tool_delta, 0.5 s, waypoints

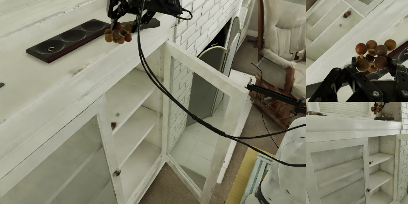R -91 292 656, -43 88 22, -87 -33 -37, 57. Camera 1088, 0 67 74, 100 0 0

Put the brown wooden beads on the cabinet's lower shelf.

R553427549509498515460
